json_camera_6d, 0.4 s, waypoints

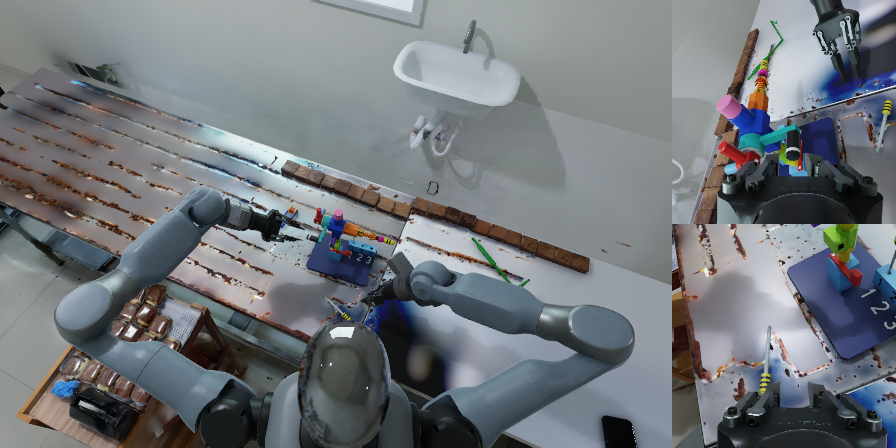R 90 222 1226, -47 30 83, 69 -46 55, 28. L -102 30 1196, 77 25 59, -29 96 -2, 29. Camera 1229, 2 -56 -83
{"right": {"position": [0.090, 0.222, 1.226], "rotation": [-0.547, -0.837, -0.006, 0.695, -0.458, 0.554], "gripper": 0.028}, "left": {"position": [-0.102, 0.030, 1.196], "rotation": [0.571, 0.155, -0.806, -0.293, 0.956, -0.023], "gripper": 0.029}}

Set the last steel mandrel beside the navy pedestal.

{"right": {"position": [0.040, 0.274, 1.244], "rotation": [-0.675, -0.710, 0.200, 0.716, -0.564, 0.412], "gripper": 0.030}, "left": {"position": [-0.102, 0.030, 1.196], "rotation": [0.571, 0.155, -0.806, -0.293, 0.956, -0.024], "gripper": 0.029}}
